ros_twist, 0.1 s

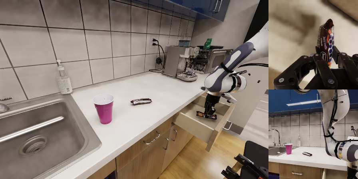R 400 -421 69, -1 3 -100, -47 88 3, 30. Camera 302 370 541, 66 -62 -42, -68 -74 2

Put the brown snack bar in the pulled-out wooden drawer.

twist: {linear: {x: 0.002, y: 0.002, z: -0.021}, angular: {x: 0.00, y: 0.00, z: 0.00}}
gripper: {position: 0.000}
